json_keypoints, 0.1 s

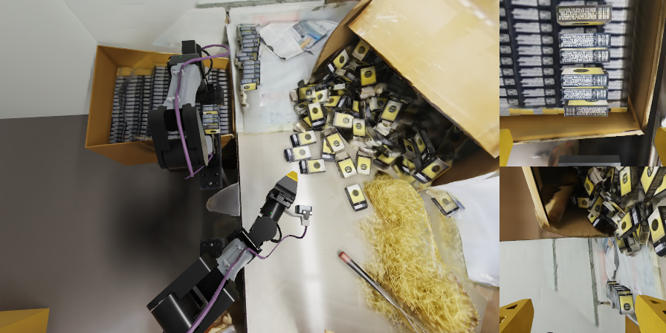R 257 75 173, 57 82 -2, -2 -1 -100, 65. L -5 385 87, 0 14 -99, 100 0 0, 93. Camera 130 -54 837, 2 25 -97, 100 -6 0
{"right": {"points": [188.7, -23.6, 175.6, 258.2, 75.4, 215.4, 256.3, 74.2, 129.9]}, "left": {"points": [-5.7, 367.6, 205.5, 50.8, 384.6, 86.8, -61.8, 384.6, 86.6]}}

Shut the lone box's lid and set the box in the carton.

{"right": {"points": [188.7, -23.6, 175.6, 258.3, 75.5, 215.6, 256.2, 74.2, 129.3]}, "left": {"points": [-5.5, 367.5, 211.3, 51.0, 386.4, 92.9, -61.7, 386.4, 92.8]}}
